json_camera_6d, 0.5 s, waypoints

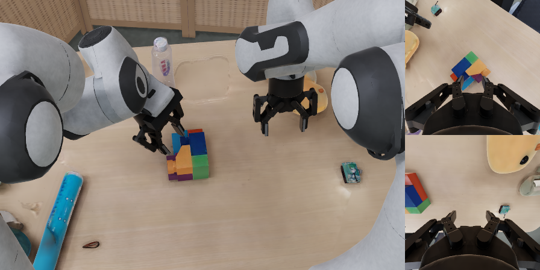R 186 -14 1152, 6 79 60, 99 -12 5, 77. L -71 10 1155, 38 58 72, -58 76 -30, 48. Camera 1078, 0 -54 -84
{"right": {"position": [0.186, -0.014, 1.152], "rotation": [-0.113, -0.596, 0.795, 0.992, -0.118, 0.053], "gripper": 0.077}, "left": {"position": [-0.071, 0.010, 1.155], "rotation": [0.721, 0.300, -0.625, -0.579, 0.756, -0.305], "gripper": 0.048}}

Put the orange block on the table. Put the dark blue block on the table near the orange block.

{"right": {"position": [0.099, -0.022, 1.162], "rotation": [-0.106, -0.565, 0.818, 0.994, -0.092, 0.065], "gripper": 0.077}, "left": {"position": [-0.089, 0.030, 1.141], "rotation": [0.805, 0.013, -0.593, -0.312, 0.860, -0.404], "gripper": 0.048}}
